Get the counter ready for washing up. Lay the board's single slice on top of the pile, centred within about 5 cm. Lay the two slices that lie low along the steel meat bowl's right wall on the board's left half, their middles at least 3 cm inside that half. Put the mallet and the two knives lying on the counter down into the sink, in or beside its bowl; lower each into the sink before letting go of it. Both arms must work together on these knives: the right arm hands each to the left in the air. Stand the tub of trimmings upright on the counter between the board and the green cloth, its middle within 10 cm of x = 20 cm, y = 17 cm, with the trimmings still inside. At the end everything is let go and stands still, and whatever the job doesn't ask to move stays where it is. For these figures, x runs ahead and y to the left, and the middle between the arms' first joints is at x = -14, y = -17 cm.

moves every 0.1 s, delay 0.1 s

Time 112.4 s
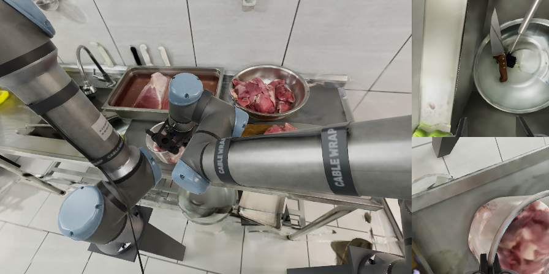C554 R457641347474595516419469550011 L336625394517598490501510599051

R501502500500500500514
hold
hold
hold
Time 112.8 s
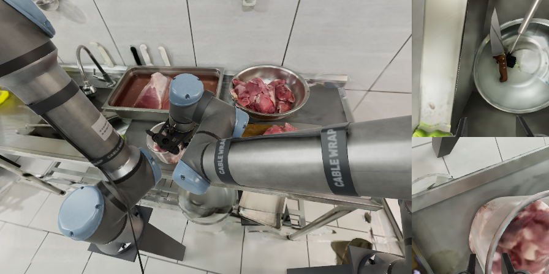C554 R457642347474595517419469550028 L336625394517598490501510599051

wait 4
R501491499
R503483498
R507468495
R510454494
R522446489
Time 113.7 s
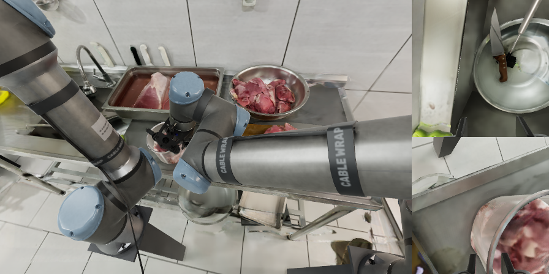C554 R459639346474595516419469550028 L336625394517598490501510599051

R535443485
R549442480500500500509
R561443477500500500509
R560450478500500500512
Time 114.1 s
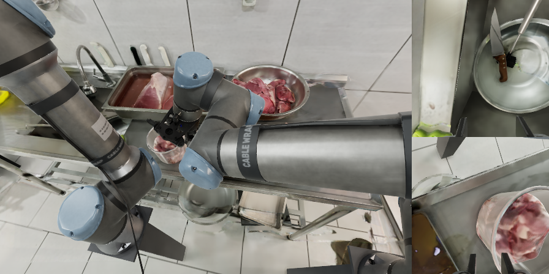C554 R466626343474595516419469550028 L336625394517598490501510599051

R556456480500500500512
R540469486500500500506
R526480491
R515489495
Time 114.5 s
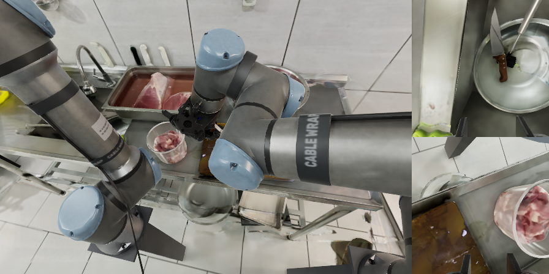C554 R479616339474595516419469550039 L336625394517598490501510599051

R508494497
R504497498
R502498499
hold
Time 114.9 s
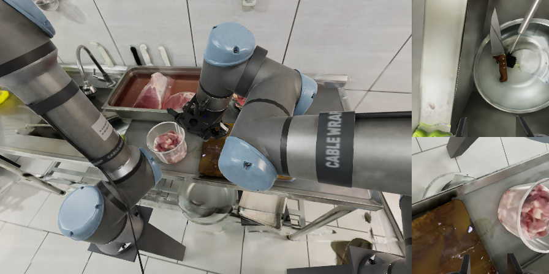C554 R481614338474595516419469550040 L336625394517598490501510599051

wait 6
R501502504499502500500
R507504512498507500500
R517508525496515500500
R530513540494525499500
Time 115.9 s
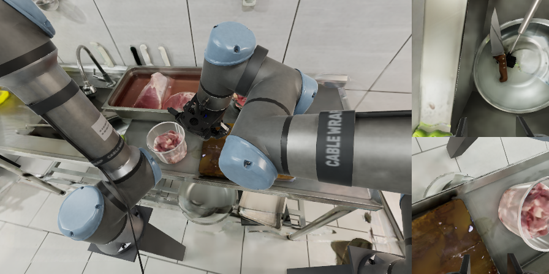C554 R482614339474595516420469552040 L336625394517598490501510599051

R544519555491535499500
R559524568489545498500
R573529577487554498500
R587533583486561498500
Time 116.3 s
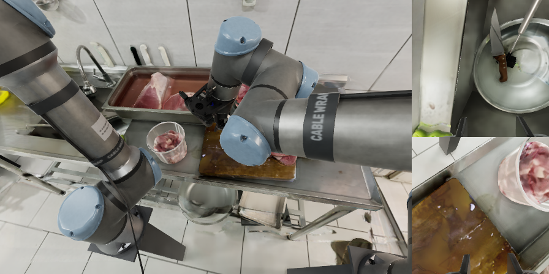C554 R491618351479596516436474573040 L336625394517598490501510599051

R599536585486566498500
R580528565489552498500
R587529563489554498500
R594530560489556498500
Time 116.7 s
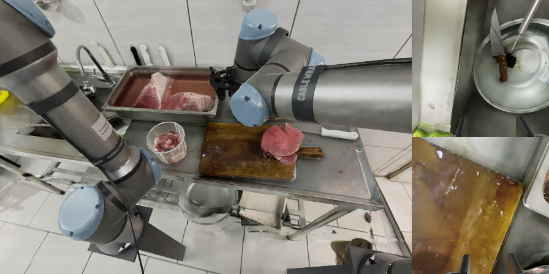C554 R512626370488598513479484597040 L336625394517598490501510599051

R605533560489561498500
R585527546491548499500
R589527542491549498500
R589527537492548498500
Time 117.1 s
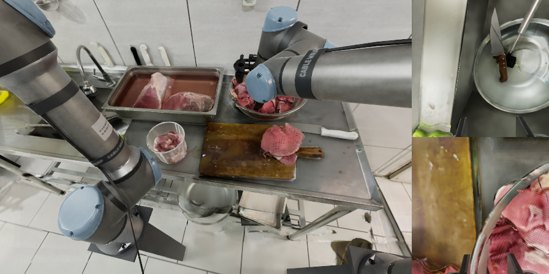C554 R534633384495599509524493597040 L336625394517598490501510599051

R591527534492548498500
R588526529492546498500
R576522523493540498500
R558517515495530499500
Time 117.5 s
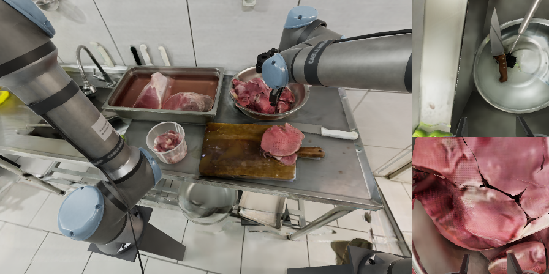C554 R555639392499600503559498581040 L336625394517598490501510599051

R538511509497520499500
R523506505498511499500
R512503502499506500500
R506501501
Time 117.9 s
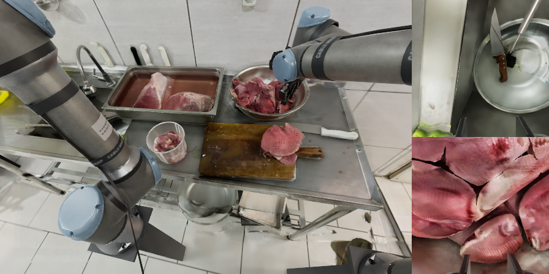C554 R566642395500600500574500567040 L336625394517598490501510599051

R503500500
hold
hold
hold
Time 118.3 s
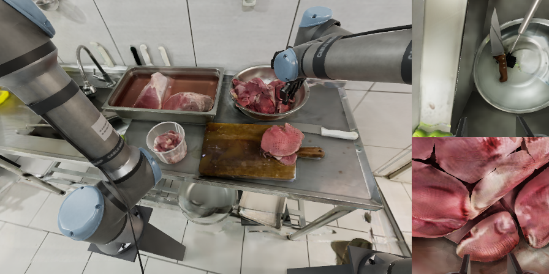C554 R567643395500600500575500566040 L336625394517598490501510599051

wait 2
R500502500
R499505501
R499510502500499500500
R498515503
R498518504500498500500
R498520504
R499520504
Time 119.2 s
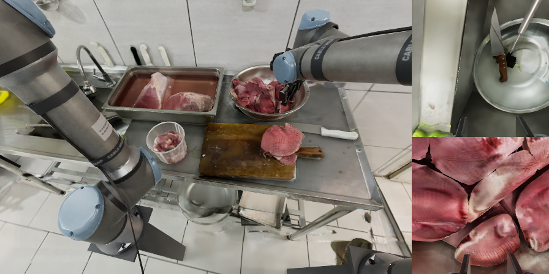C554 R566645396500600500575500566040 L336625394517598490501510599051

R499519503500498500500
R500517502
R500515501
R500514500
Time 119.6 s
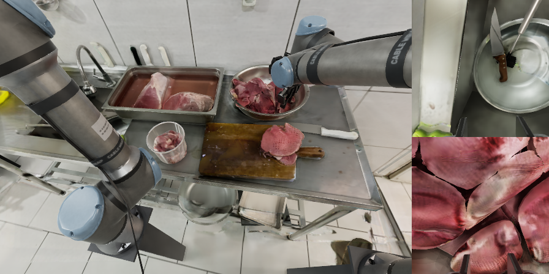C554 R566649397500600500574500567040 L336625394517598490501510599051

R500512500
R500510500
R500507500
R500505500500500499460
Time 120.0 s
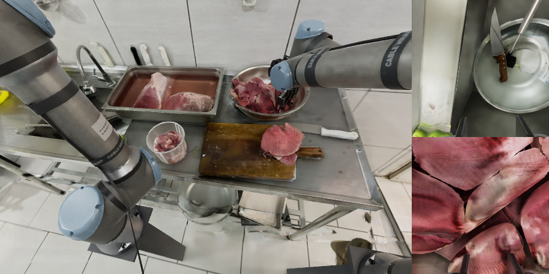C554 R566652397500600500574500568040 L336625394517598490501510599051

R500504500500500499460
R500503499500500499460
R500502499
R499501499500500500471
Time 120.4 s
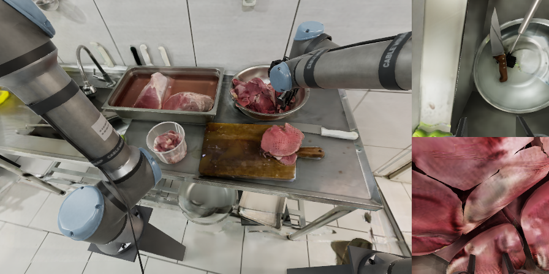C554 R566653397500600500574500568023 L336625394517598490501510599051

R499501499500500500481
R499500499500500500481
R499500499500500500481
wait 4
R500495500
R500490499
R500477499
R499464499
R493448495500498501490
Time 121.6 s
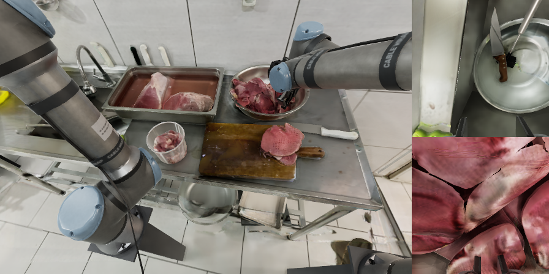C554 R566652396501600500574500568018 L336625394517598490501510599051

R486436491500496501490
R475431482500493501490
R466429475500490501490
R459429470500488501490
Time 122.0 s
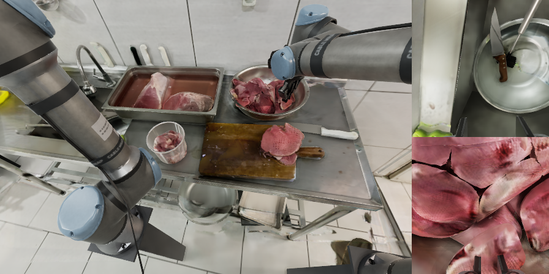C554 R563639394501600499572500570018 L336625394517598490501510599051

R455429467501487501490
R464445474501490501490
R469453477501491500490
R474460480500493500490
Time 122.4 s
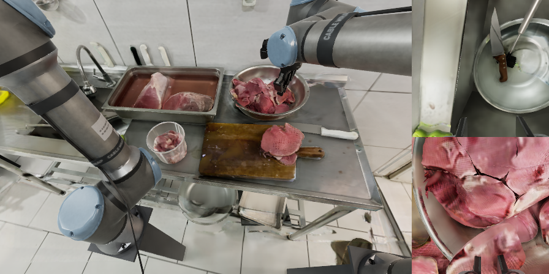C554 R554624387500600500565500576018 L336625394517598490501510599051

R481471486500495500490
R488479491500496500490
R493486495
R496491497
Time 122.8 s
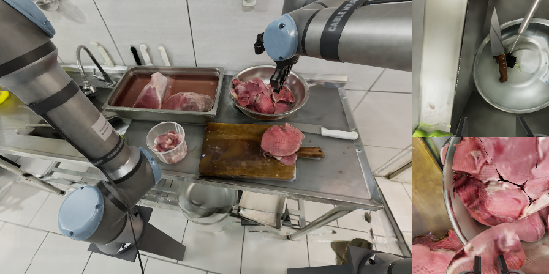C554 R549617384501600499561500579018 L336625394517598490501510599051

R498493499
R499494500
R500495500
R500497500
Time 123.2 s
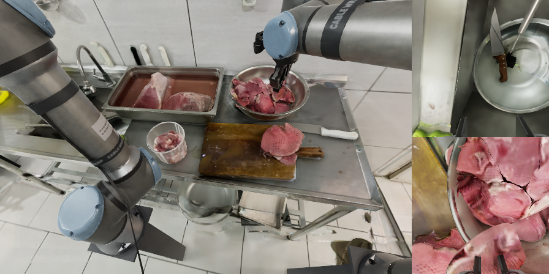C554 R548616383501600499560500580018 L336625394517598490501510599051

hold
hold
hold
hold
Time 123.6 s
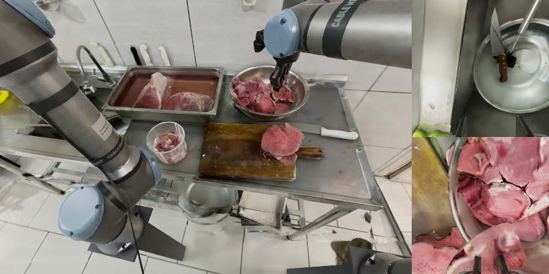C554 R548615383500600500560500580018 L336625394517598490501510599051

R485510495
R445532479500496500490
R395562451500493500490
R403560453500493500490
R374580422500490500490
R405563436500492500490
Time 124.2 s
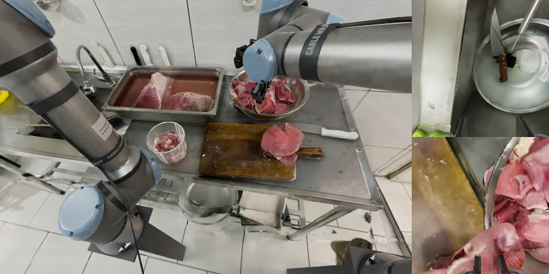C554 R530625376500600500557500582018 L336625394517598490501510599051

R391576410500490500490
R420558428500492500490
R418563413500492500490
R433554421500493499490
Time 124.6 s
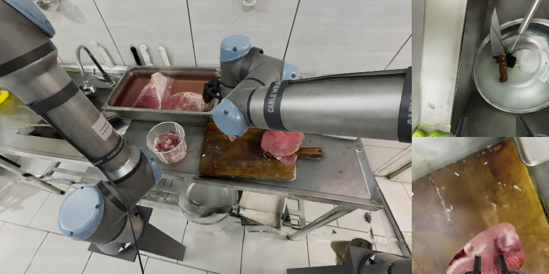C554 R505641358500600500550500586018 L336625394517598490501510599051

R452541439499495499490
R470528459499497499490
R485517477
R493510488
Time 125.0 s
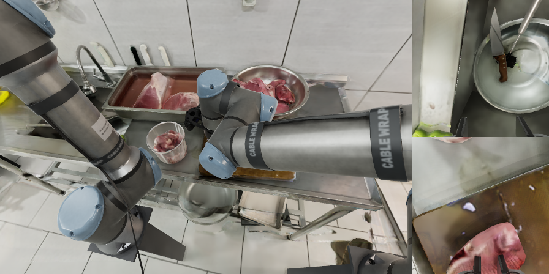C554 R492651342500600500546500589018 L336625394517598490501510599051

R497506494
R499504497
R500503498
R501502500
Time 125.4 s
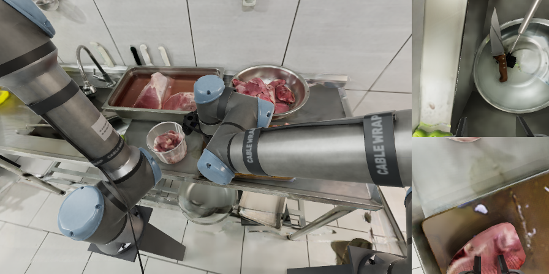C554 R490652340500600500546500589018 L336625394517598490501510599051

hold
hold
hold
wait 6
R499500499
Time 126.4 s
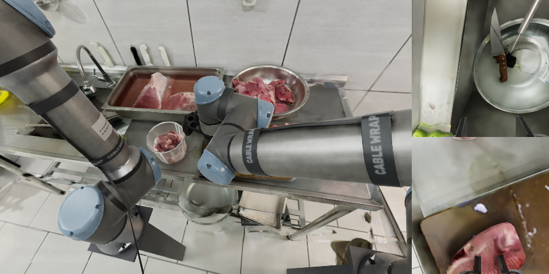C554 R491653340500600500546500589018 L336625394517598490501510599051

R499501499
R499503499
R499505499
R499505499
R500506499
R500505499500500500522
R500504499500500500522
R500503499500500500522
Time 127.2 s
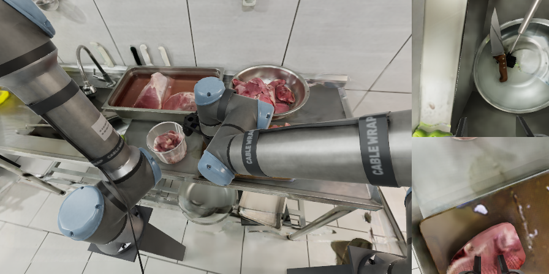C554 R491654340500600500546500589018 L336625394517598490501510599051

R500503499500500500522
R500502499500500500518
hold
hold
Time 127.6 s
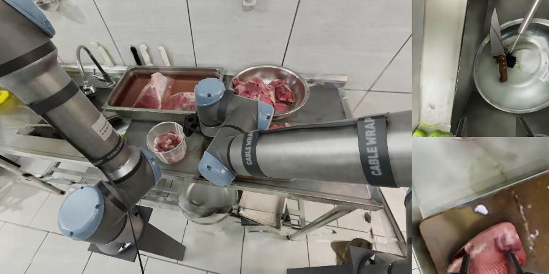C554 R491654340500600500546500589040 L336625394517598490501510599051

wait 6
R500492501
R500484501
R509471504
R517458508
R532453514
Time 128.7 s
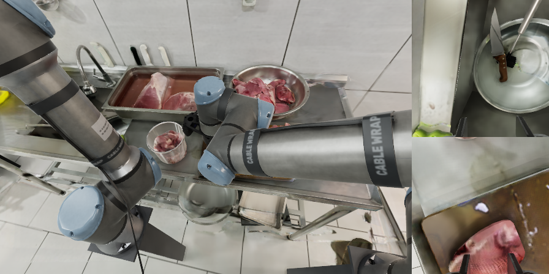C554 R491652340500600499546500589040 L336625394517598490501510599051

R544450518
R554450522
R560450524
R563451525
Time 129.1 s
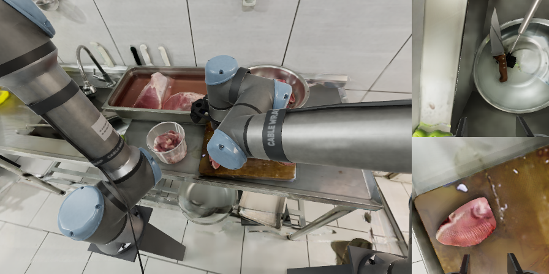C554 R500640344500600500546500589040 L336625394517598490501510599051

R565452525
R557457522
R549463519
R534473513
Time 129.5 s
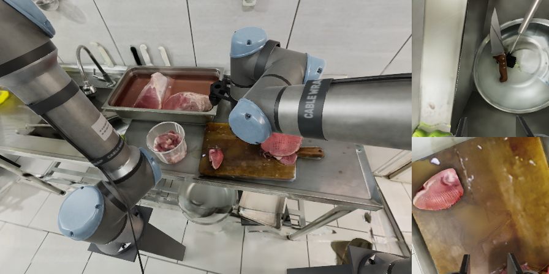C554 R515630350500600499546500589040 L336625394517598490501510599051

R522482508
R512489505
R506494503
R503496502
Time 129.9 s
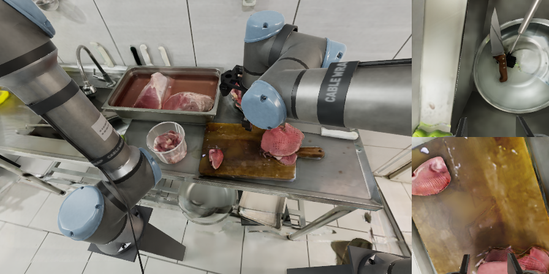C554 R522625352500600499546500589040 L336625394517598490501510599051

R501497501
hold
hold
hold
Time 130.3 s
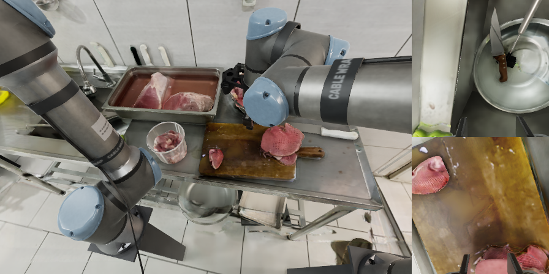C554 R522624353500600500546500589040 L336625394517598490501510599051

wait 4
R500502502500499500500
R503502510500497500500
R507504521500495500500
R513506536500492500500
R519508550500488500500
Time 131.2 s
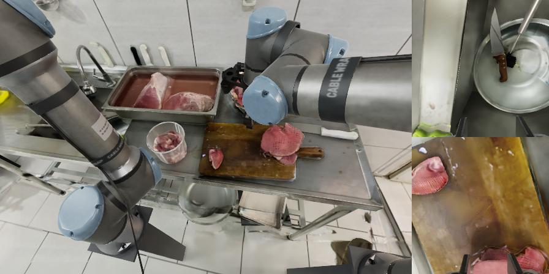C554 R523624354500600500544500590040 L336625394517598490501510599051

R527510563500485500500
R535513574500483500500
R544517583500481500500
R553520589500479500500
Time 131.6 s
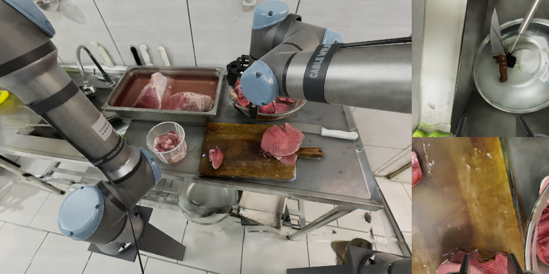C554 R528626368500600500534500594040 L336625394517598490501510599051

R562523592500478500500
R570526592500477500500
R576528589500477500500
R580529584500478500500
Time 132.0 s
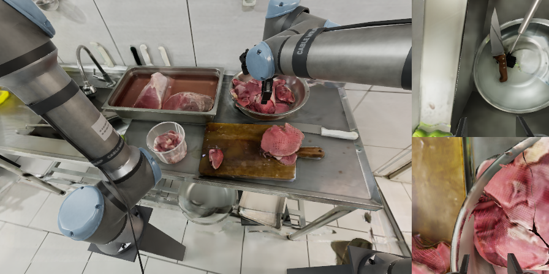C554 R542631390500600500516500599040 L336625394517598490501510599051

R580530576500480500500
R578529567500482500500
R571526557500484500500
R560522545500487500500
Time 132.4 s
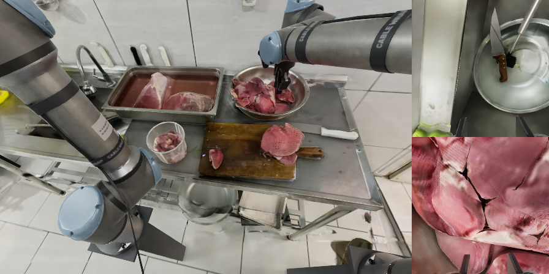C554 R560638408500600500499500600040 L336625394517598490501510599051

R546517532500490500500
R530512520500494500500
R518508512500496500500
R510505506
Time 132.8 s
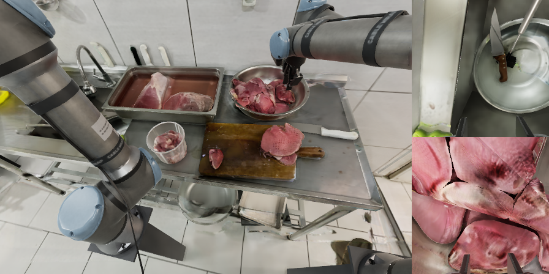C554 R572642417500600500490500599040 L336625394517598490501510599051

R506503503
R504502502
R503501501
R502501501
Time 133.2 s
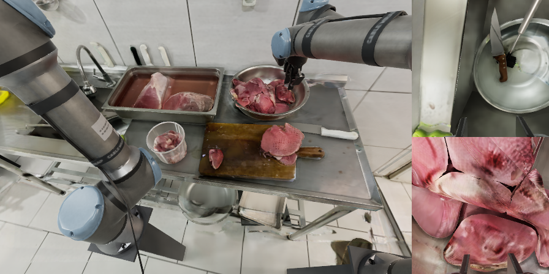C554 R573642418500600500489500599040 L336625394517598490501510599051

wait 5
R499502499
R499505499
R498510500500499500500
R498515500500498500500
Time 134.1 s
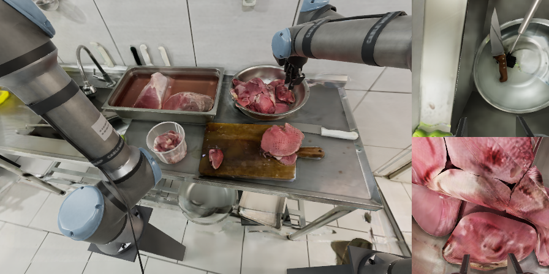C554 R574643418500600500488500599040 L336625394517598490501510599051

R497518500
R497520501500497500500
R497519500
R497518500
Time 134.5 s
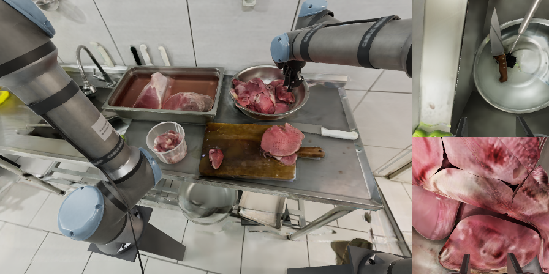C554 R573647419500600500487500599040 L336625394517598490501510599051

R498516500
R498515500
R499513500
R499512499
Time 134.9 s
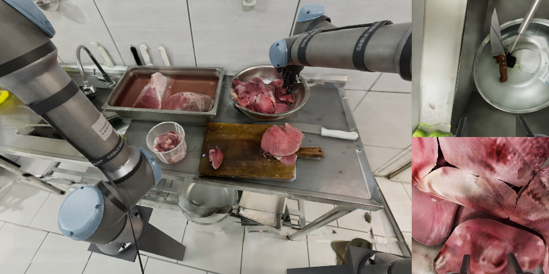C554 R573650419500600500486500599040 L336625394517598490501510599051

R499509499
R499507499
R499504499500499500460
R499503499500499500460
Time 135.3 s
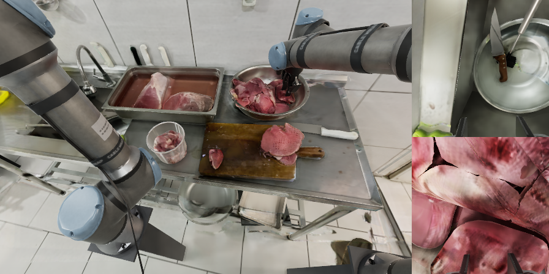C554 R573653419500600500486500599040 L336625394517598490501510599051

R499502499500499500460
hold
R500500500500500500471
R500500499499500500480
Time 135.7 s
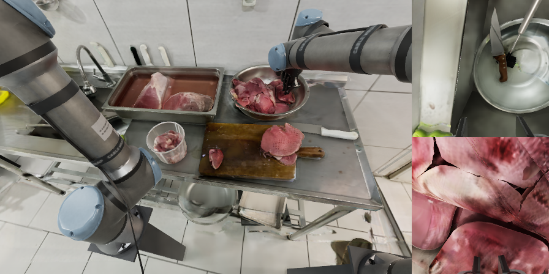C554 R573653419500600500485500599020 L336625394517598490501510599051

R500500500499500500480
R500500500499500500480
hold
hold
hold
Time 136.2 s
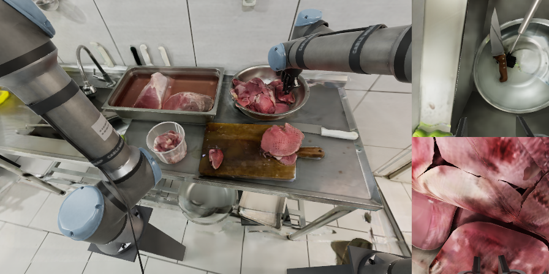C554 R573653419500600500485500599020 L336625394517598490501510599051

hold
R500494498
R500488497
R500473496
R499458495
R490443489501502500490
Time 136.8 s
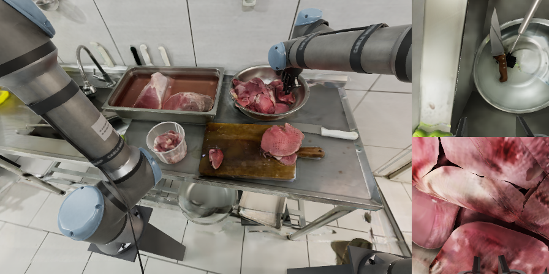C554 R573652418500600499485501599020 L336625394517598490501510599051

R480433482501503500490
R467430472501505500490
R458429464501507500490
R465445471501506500490
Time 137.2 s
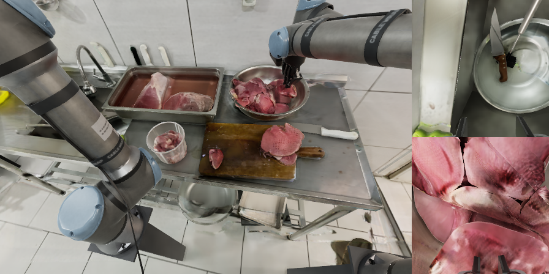C554 R568638414500600499487501599020 L336625394517598490501510599051

R461447466501507500490
R459447464501507500490
R453443459501508500490
R449439456501508500490
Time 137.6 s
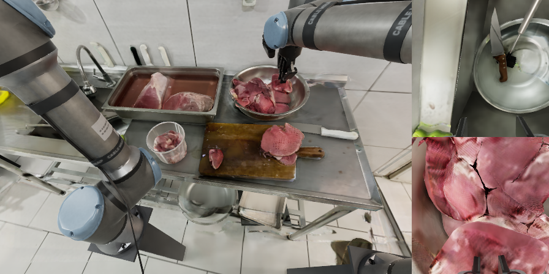C554 R559625406500600499492501600020 L336625394517598490501510599051

R460451465500506500490
R459450464500507500490
R457448463500507500490
R452442459501508500490
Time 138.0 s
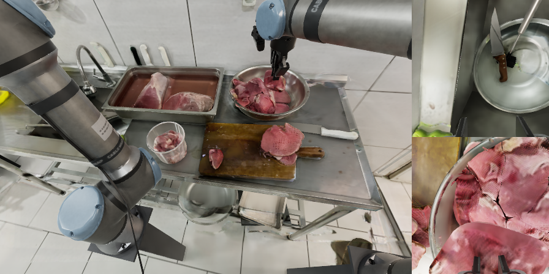C554 R548614396500600499498501600020 L336625394517598490501510599051

R448438456501508500490
R460450465501507501490
R465455469501506501490
R470461473501505501490
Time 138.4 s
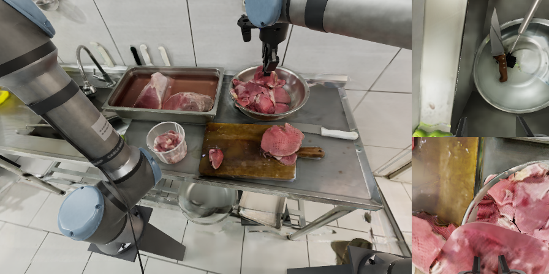C554 R536601387501600499504501600020 L336625394517598490501510599051

R478470481501504501490
R485478487
R492486493
R496491497
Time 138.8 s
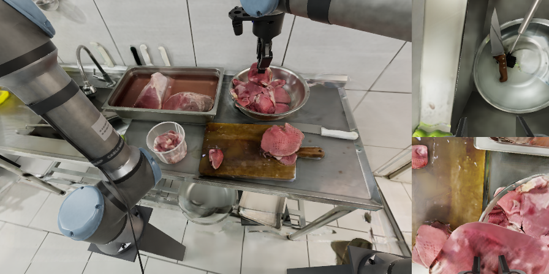C554 R530594382500600500507500600020 L336625394517598490501510599051

R498493499
R499495500
R500497500
hold
